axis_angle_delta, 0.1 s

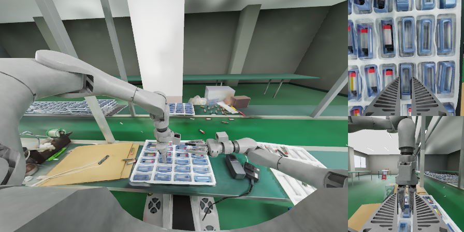R 154 -43 144, 0 100 0, 100 0 0, 38. L 160 95 32, 0 0 -100, -100 8 0, 25. Base. Camera -236 24 577, 86 2 -50, 1 -100 -2

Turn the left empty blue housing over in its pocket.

right position: -0.1 0.0 -0.1; rotation: 0.05 0.95 0.32 0.2; gripper: 3.9
left position: -0.2 0.0 0.3; rotation: -0.16 0.82 0.55 0.1; gripper: 0.0
base: 0.0 0.0 0.0
